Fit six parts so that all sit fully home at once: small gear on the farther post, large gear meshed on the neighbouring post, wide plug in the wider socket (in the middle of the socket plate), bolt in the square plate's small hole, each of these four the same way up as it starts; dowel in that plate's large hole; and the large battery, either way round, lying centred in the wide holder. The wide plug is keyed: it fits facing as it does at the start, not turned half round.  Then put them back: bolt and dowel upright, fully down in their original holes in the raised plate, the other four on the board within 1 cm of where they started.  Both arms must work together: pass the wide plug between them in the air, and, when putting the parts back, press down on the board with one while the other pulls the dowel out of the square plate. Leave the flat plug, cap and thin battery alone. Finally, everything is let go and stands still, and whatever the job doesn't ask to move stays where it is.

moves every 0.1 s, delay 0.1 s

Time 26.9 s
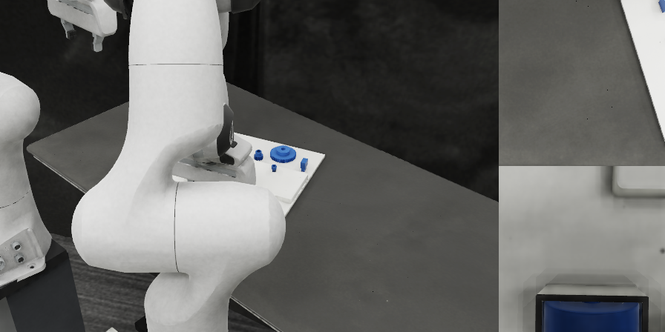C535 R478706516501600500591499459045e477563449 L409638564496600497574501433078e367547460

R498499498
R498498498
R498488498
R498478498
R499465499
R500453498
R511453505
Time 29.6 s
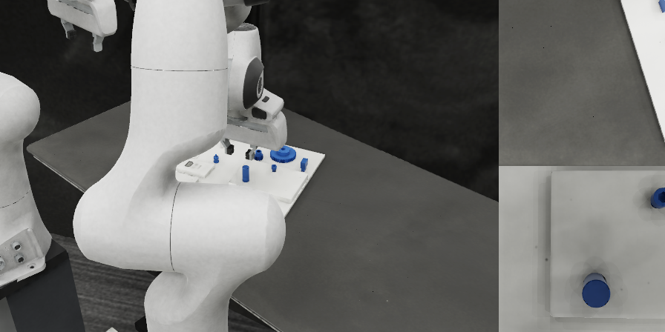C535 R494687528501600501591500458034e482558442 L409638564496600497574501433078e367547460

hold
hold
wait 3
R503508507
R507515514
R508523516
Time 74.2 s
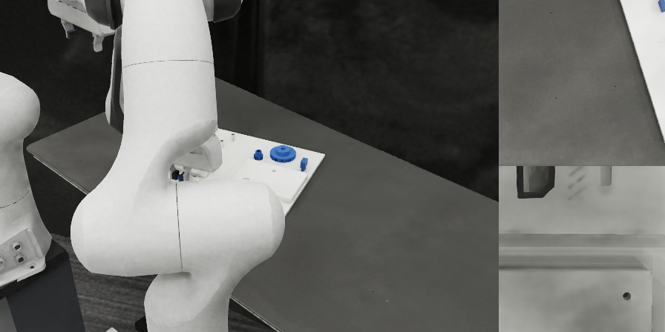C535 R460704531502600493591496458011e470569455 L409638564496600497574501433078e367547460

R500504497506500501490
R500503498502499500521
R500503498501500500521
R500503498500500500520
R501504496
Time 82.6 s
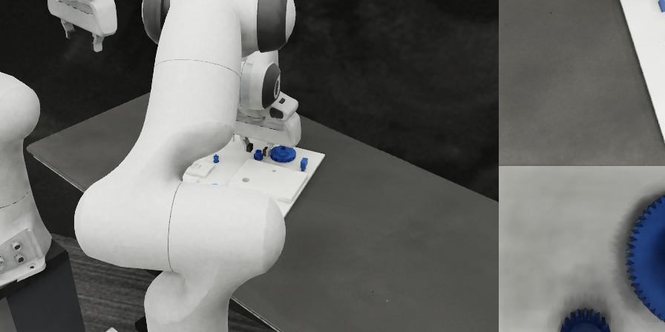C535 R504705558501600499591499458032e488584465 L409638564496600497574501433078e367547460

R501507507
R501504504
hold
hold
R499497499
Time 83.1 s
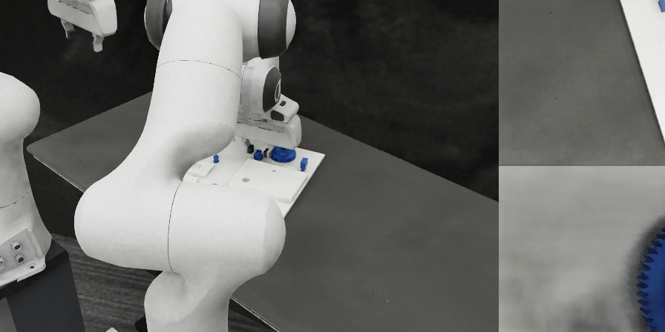C535 R505707560501600500591499458032e488587467 L409638564496600497574501433078e367547460

R499497498
R499498498
R500498497
R500498497
R500498497
R500498497
R500498497
R500498497
R500498497
R499498497
R499499497
R499499498
hold
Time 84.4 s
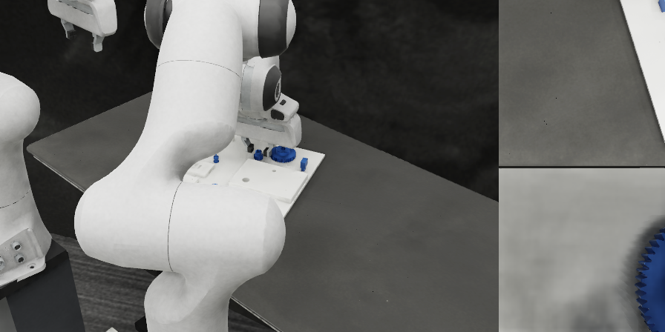C535 R505706560501600500591499458032e488586467 L409638564496600497574501433078e367547460

hold
hold
hold
R500501500500500500467
R500501500500500500467
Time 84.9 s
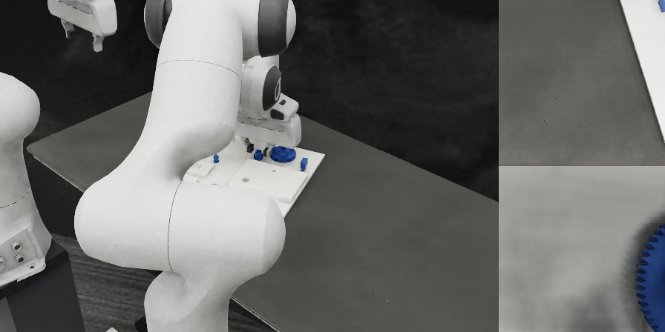C535 R504706560501600500591499458024e488586467 L409638564496600497574501433078e367547460

R500501500500500500483
R500501500500500500485
R500501501500500500485
R500501501500500500485
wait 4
R500489501
R500477500
R500461501
R500449500
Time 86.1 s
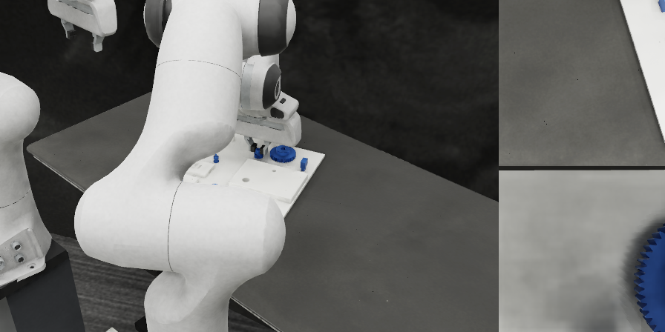C535 R504703561501600500591499458014e488584466 L409638564496600497574501433078e367547460

R491453509
R482463518
R477476523
R474487530
R476493532
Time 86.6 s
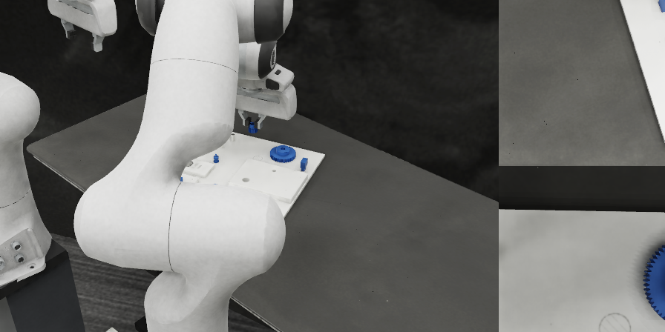C535 R500689565500600500592500460014e486579463 L409638564496600497574501433078e367547460

R480497533
R484500531500503499490
R488501528500503499490
R494503521500503499490
R496502518500503499490
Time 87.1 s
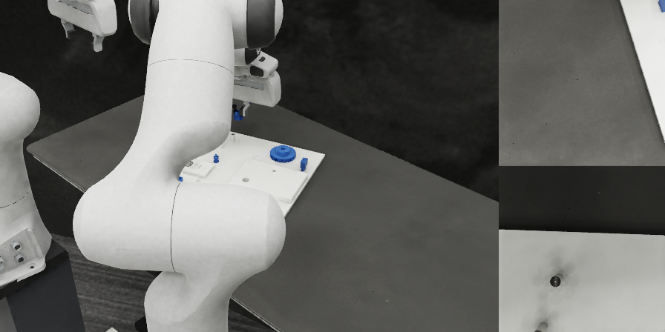C535 R492686573499600500592501461014e483583465 L409638564496600497574501433078e367547460

R496502516500504498490
R495501516500504498490
R494500516500504498490
R494500516499503498490
R495501515499503498490
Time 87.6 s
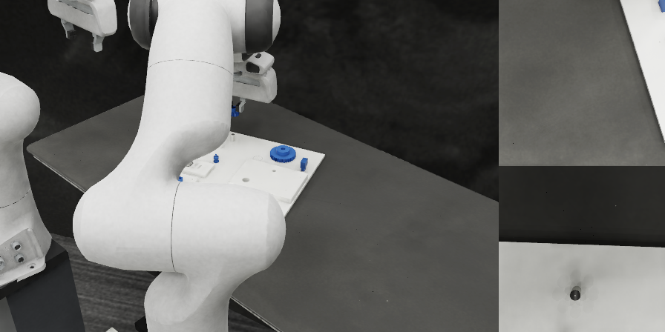C535 R490685576499600501592501461014e482585467 L409638564496600497574501433078e367547460

R497502514500503498490
R499503512500504498490
R501503510500504498490
R501503508500504498490
R501503507500503498490
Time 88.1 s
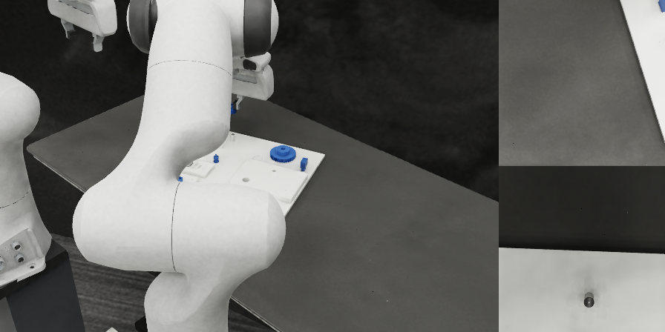C535 R488685578499600500592501461014e482587468 L409638564496600497574501433078e367547460

R501503507500503498490
R501502507500503498490
R501502506500503498490
R502502504
R503502502
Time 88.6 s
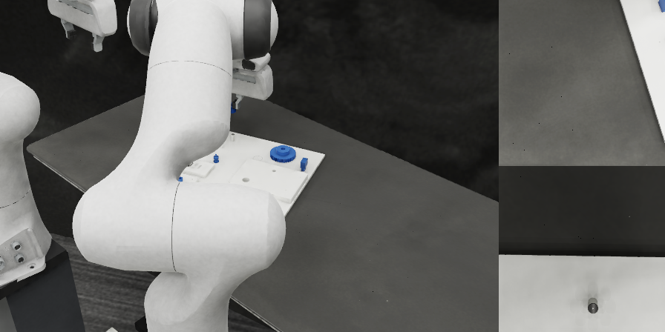C535 R488685579499600501591501459014e482588469 L409638564496600497574501433078e367547460

R503501501
R503499500
R502498499
R502498499
R501499498
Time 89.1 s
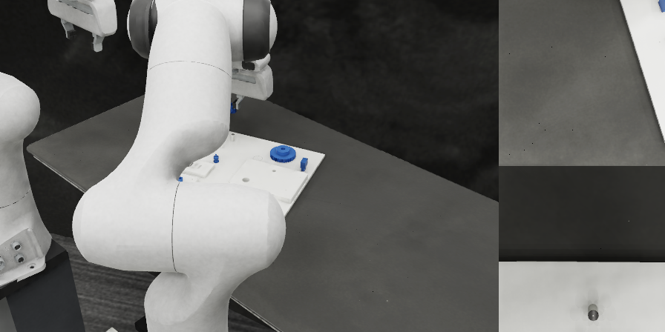C535 R488686580500600501591500458014e481590469 L409638564496600497574501433078e367547460

R501499498
R501499498
hold
hold
hold
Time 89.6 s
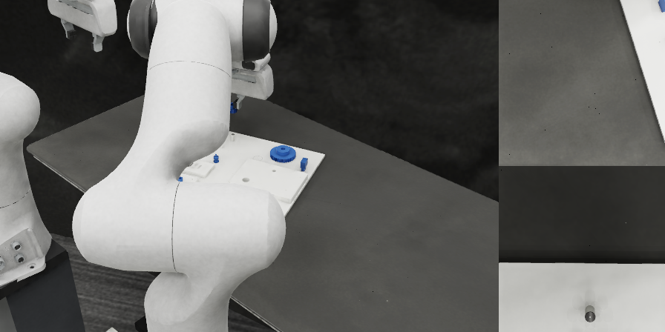C535 R489686580501600501591499458014e481590469 L409638564496600497574501433078e367547460

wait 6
R500504498
R500510499
R500515499
R500518501
R500521503
R500523505
R500524506
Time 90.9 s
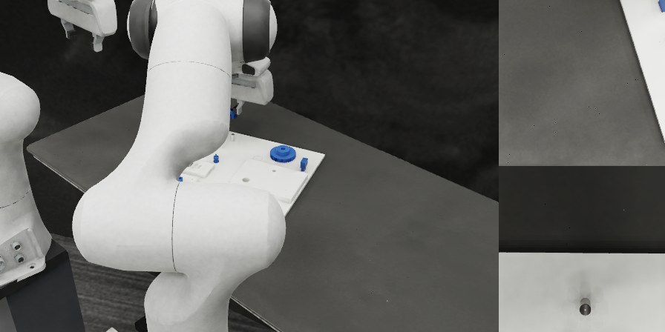C535 R489689578501600499591499458014e481590470 L409638564496600497574501433078e367547460

R500524507
R500521508
R500518508
R500516509
R500515509
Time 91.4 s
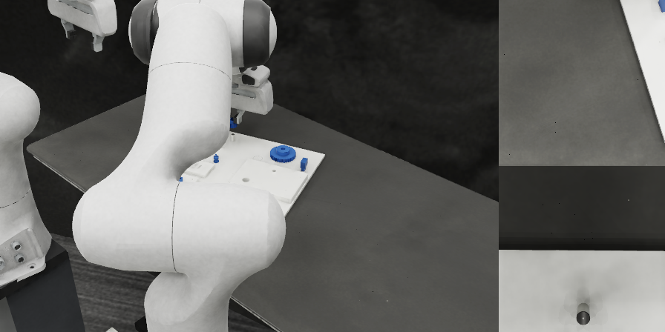C535 R489695578501600498591498458014e481593471 L409638564496600497574501433078e367547460

R500515509
R500515510
R500515510
R500514510
R500513510
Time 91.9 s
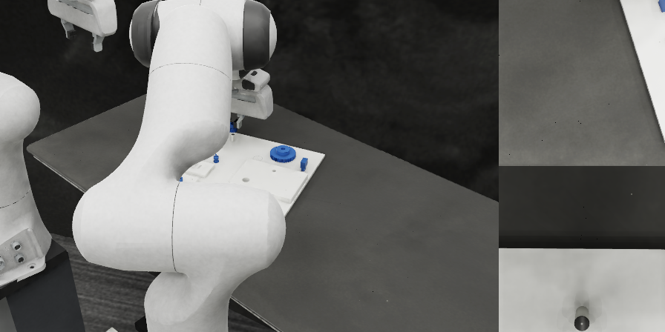C535 R489698577501600498591498458014e482594471 L409638564496600497574501433078e367547460

R500512511
R500511511
R500511511
R500511511
R500512512
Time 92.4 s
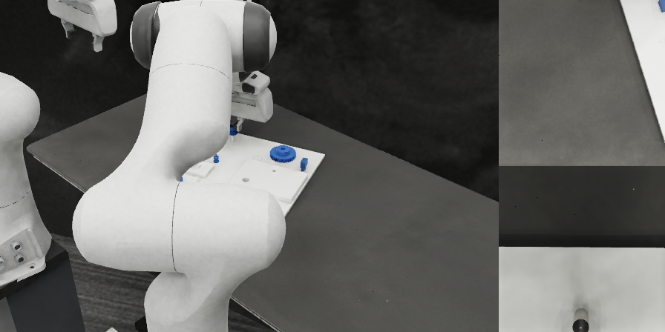C535 R489700577501600498591498458014e482595472 L409638564496600497574501433078e367547460

R500511512
R500510512
R500508512
R500507512
R500507510
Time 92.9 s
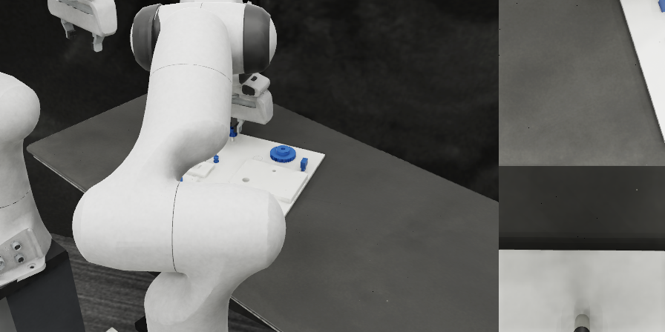C535 R489701578501600499591499458014e482596472 L409638564496600497574501433078e367547460

R500505507
R500503504
R500502501
hold
R500498500
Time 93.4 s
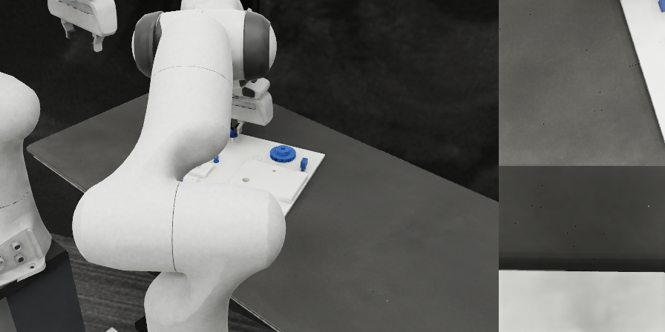C535 R489703580501600500591499459014e482599473 L409638564496600497574501433078e367547460

R500497500
R500497500
R500497500
R500497500
R500497500
R500497500
R500497499
R500497499
R500497499
R500497499
R500497499
R500497499
R500500499
R500503499
R500507499
R500509499
R500512499
R500514499
R500514499
R500514499
R500514499500500501521
R500514499500500501521
R500513499499500501520
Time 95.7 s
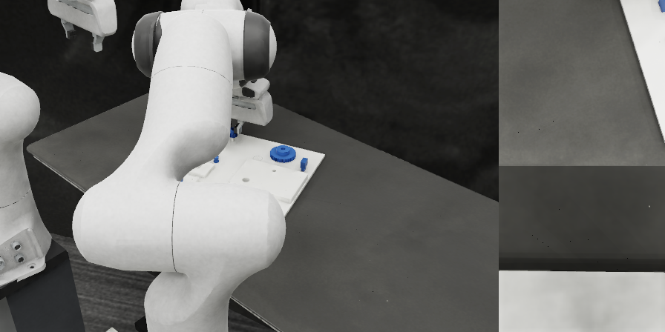C535 R489704580501600501591499458034e482600473 L409638564496600497574501433078e367547460

R499509499
R498504500
R498499502
R499497502
R500487501
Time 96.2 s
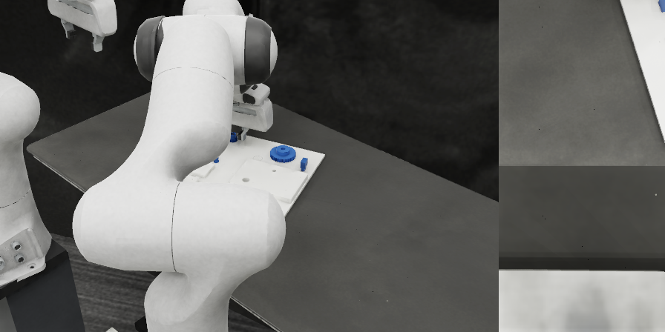C535 R489707580501600500591500458036e482601474 L409638564496600497574501433078e367547460

R500478499
R507471491499500500514
R513465482499500500514
R523469470498500500509
R531476459
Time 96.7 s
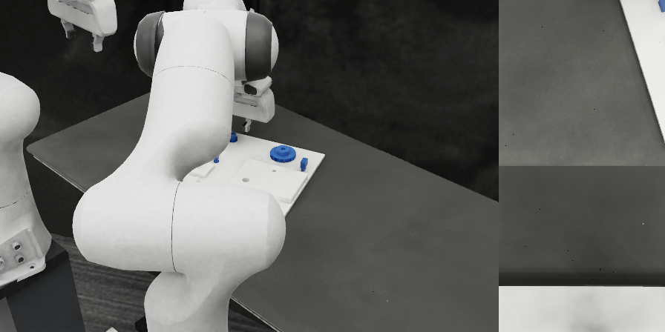C535 R491700581501600502590500457049e483598473 L409638564496600497574501433078e367547460

R530483456497498500500
R531487453
R531488452
R527489455
R525488457
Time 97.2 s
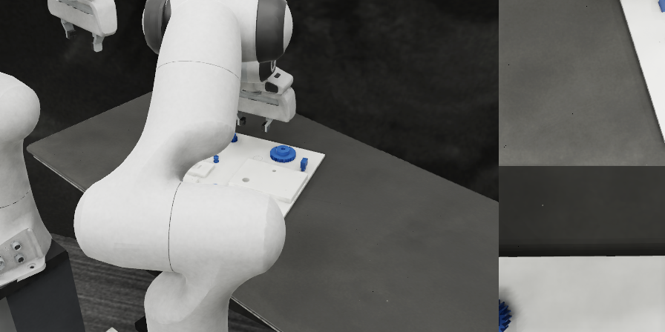C535 R504695570501600500590500457049e488587467 L409638564496600497574501433078e367547460

R521488461
R518489464
R515490468
R512491471
R508493476
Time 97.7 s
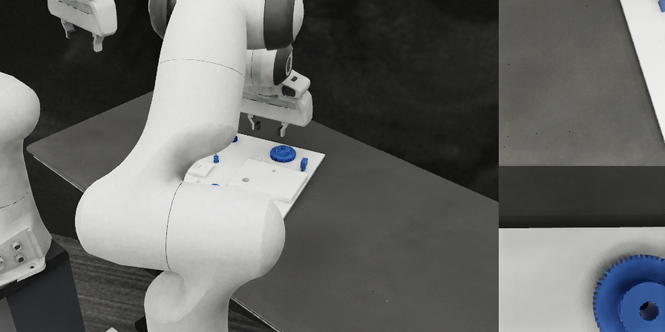C535 R511693563500600500590500457049e491581463 L409638564496600497574501433078e367547460

R507493478
R506494479
R507494480
R508494479
R508493479
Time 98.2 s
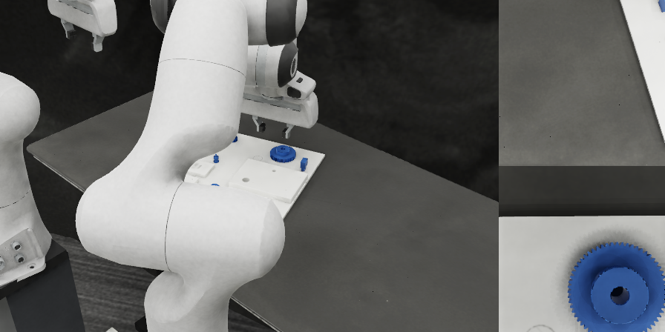C535 R513693560501600500590499457049e492579462 L409638564496600497574501433078e367547460

R507493480
R504494482
R502495484
R501495486
R501496487
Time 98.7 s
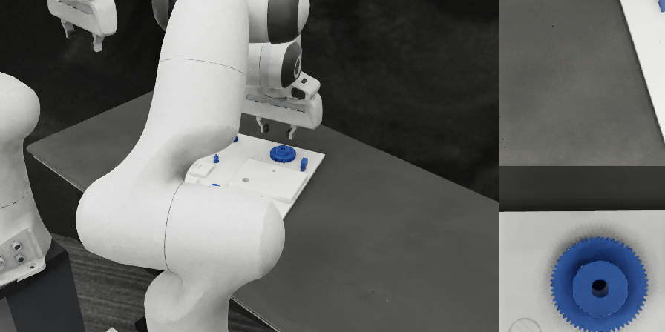C535 R515692558501600500590499457049e492577460 L409638564496600497574501433078e367547460

R501495487
R500496487
R499498489
R497499493
R497501497
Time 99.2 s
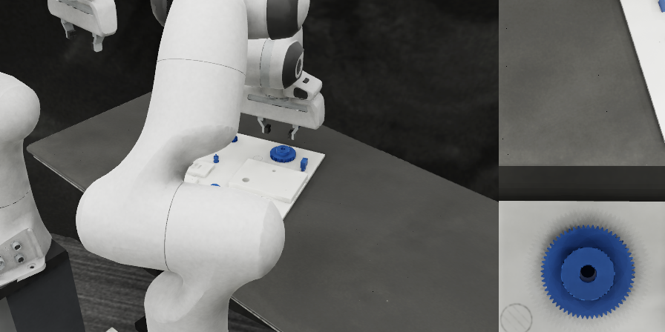C535 R516690555501600500591499459049e492575459 L409638564496600497574501433078e367547460

R498502501
R499502502
R500502503
R501502503
R501502503
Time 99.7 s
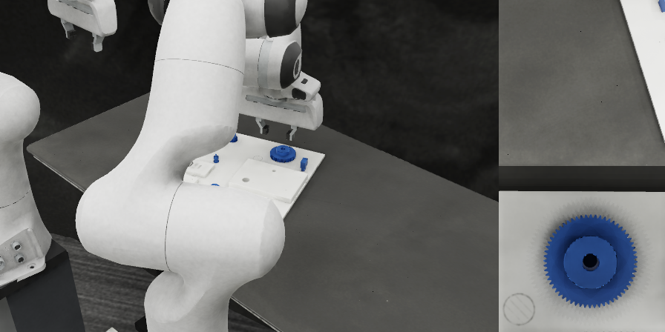C535 R515690554501600500591499459049e491574458 L409638564496600497574501433078e367547460

R501502503
R501502503
R501502503
R501502503
R501502503
R501502503
R501502503
R501501502
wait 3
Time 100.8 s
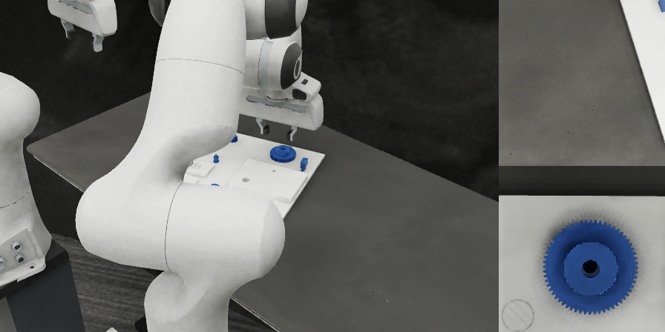C535 R515691555501600500591499459049e491575459 L409638564496600497574501433078e367547460

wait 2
R503507506
R507515513
R510523520
R511527522
R510526521
R507518515
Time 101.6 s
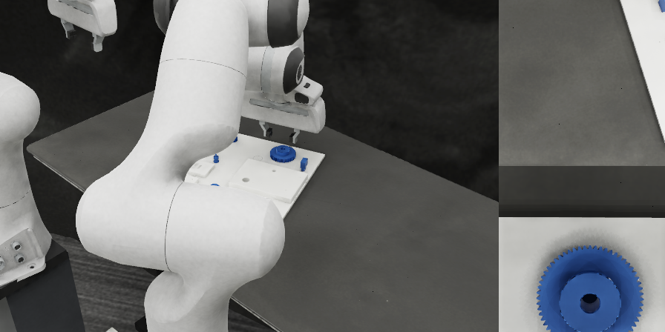C535 R518696559501600500591499458049e492580463 L409638564496600497574501433078e367547460

R505515510
R503511506
R502510503
R501508502
R501508501
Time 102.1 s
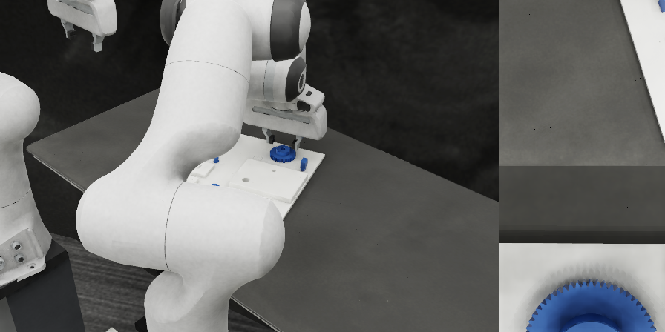C535 R519702562501600500591499458049e494587466 L409638564496600497574501433078e367547460

R501508501
R501508501
R501509501
R501507501
R501505501
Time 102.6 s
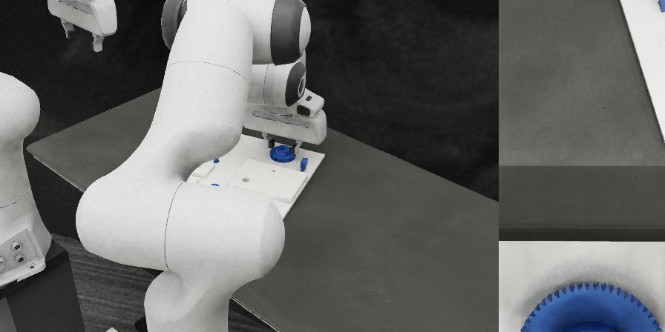C535 R519706562501600499591499458049e494589467 L409638564496600497574501433078e367547460

R501502502
R501500502
R501500502
hold
hold
R500501501501500500460
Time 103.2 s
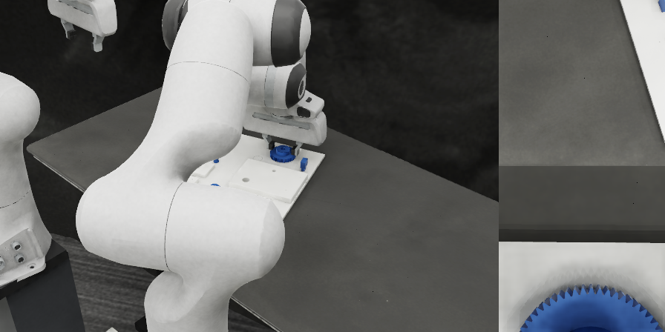C535 R519706562501600499591499459049e494590468 L409638564496600497574501433078e367547460

R500501501501500500460
R499500500500500500465
R499501499500500501467
R499501499500500501467
R499501499500500501467
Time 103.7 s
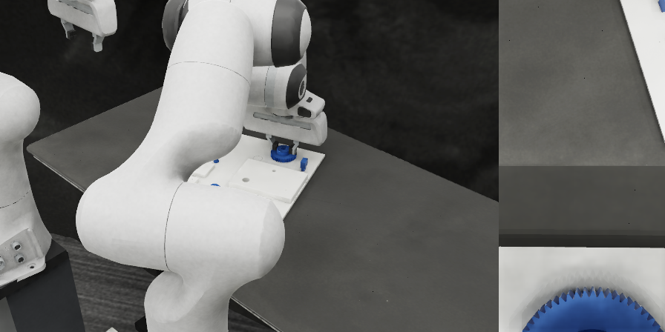C535 R519706563501600500591499459033e494590468 L409638564496600497574501433078e367547460

hold
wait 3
R499490499
R499480499
R499467499
R499453499
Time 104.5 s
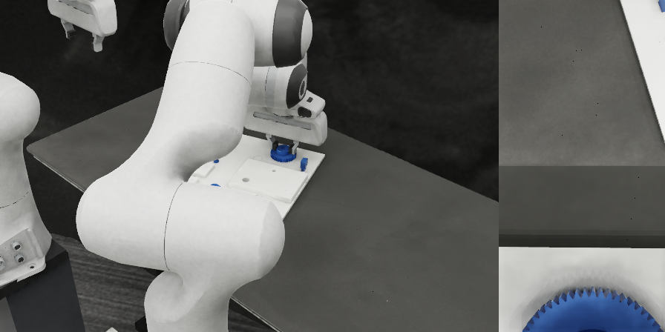C535 R519706563500600501591500459033e494589467 L409638564496600497574501433078e367547460

R488451500
R476454500
R463467501
R454478502
R456486500498502499490
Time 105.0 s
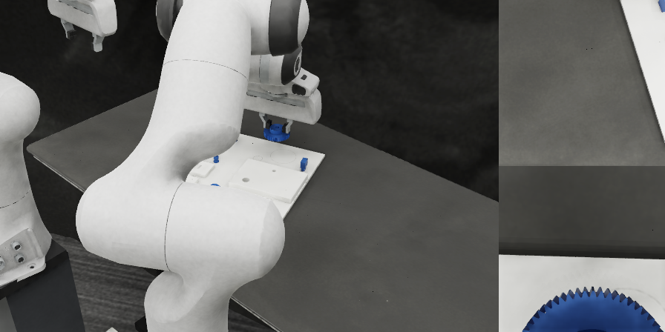C535 R513693567499600502592502461033e492584465 L409638564496600497574501433078e367547460

R456489500498503498490
R457488501498503498490
R463487501498503498490
R466486501498503498490
R471485502498503498490
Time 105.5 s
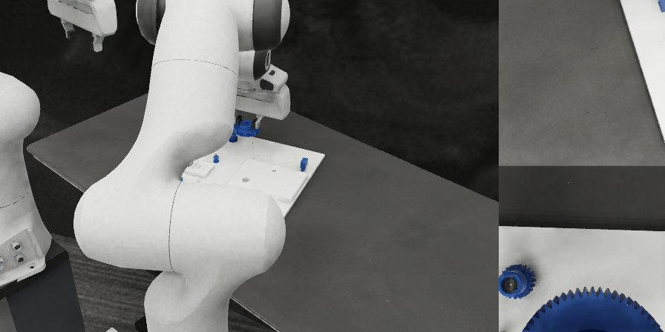C535 R496692569499600502592502461033e485583466 L409638564496600497574501433078e367547460

R476485502498503498490
R481486502498503497490
R485487501498503497490
R490489500498503497490
R492490500498503497490
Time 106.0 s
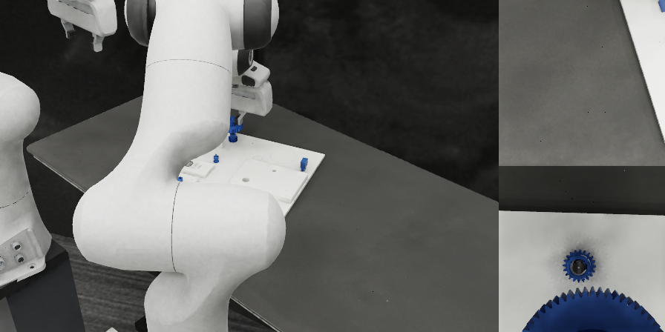C535 R487691571498600501592502461033e482583466 L409638564496600497574501433078e367547460

R493490500498503497490
R493490500499503497490
R492491501499503497490
R491491501499503497490
R493491501499503497490
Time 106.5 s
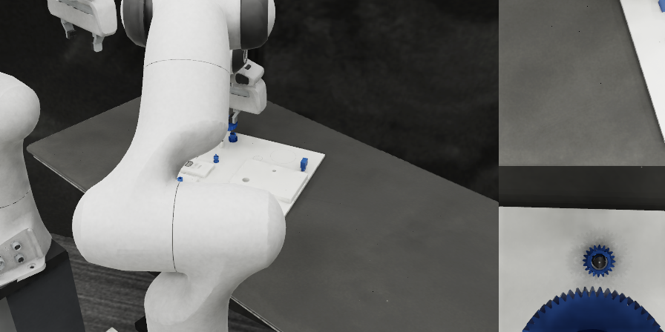C535 R484690572498600501592502461033e480583466 L409638564496600497574501433078e367547460

R496492500498503497490
R499492500498503497490
R501493499498503497490
R501493500499503497490
R501494499499503497490
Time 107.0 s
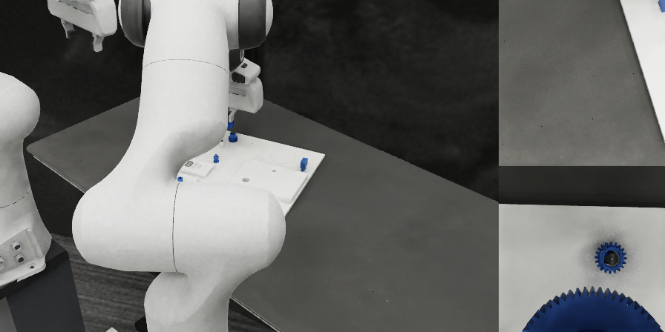C535 R482689572498600501592502460033e480583466 L409638564496600497574501433078e367547460

R501494499499502497490
R502495499499501497490
R503496499499500497490
R503497499
R503498498
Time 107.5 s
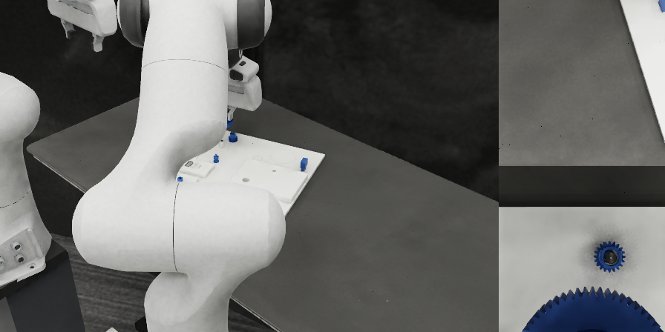C535 R482688572500600500591500458033e479583466 L409638564496600497574501433078e367547460

R502499498
R501499498
hold
hold
hold
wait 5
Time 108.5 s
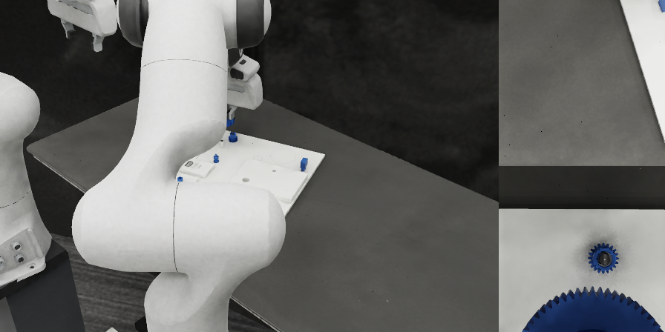C535 R482688572501600500591499459033e479583466 L409638564496600497574501433078e367547460

hold
hold
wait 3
R499506501
R499511502
R499516502
